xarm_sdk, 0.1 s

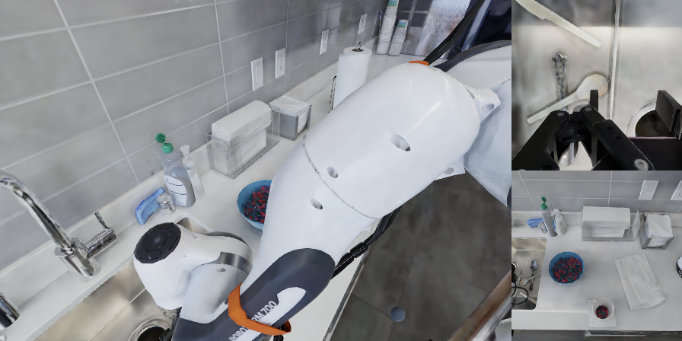R 422 528 -54, 2 0 -100, -35 94 -1, 60. Camera 156 507 584, 67 -39 -63, -53 -85 -4
arm.set_servo_cartesian([421.7, 527.5, -54.5, -179.6, 0.9, -159.2])
arm.set_gripper_position(577)

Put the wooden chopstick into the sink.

arm.set_servo_cartesian([413.3, 521.3, -4.4, -179.9, -0.3, -159.4])
arm.set_gripper_position(581)
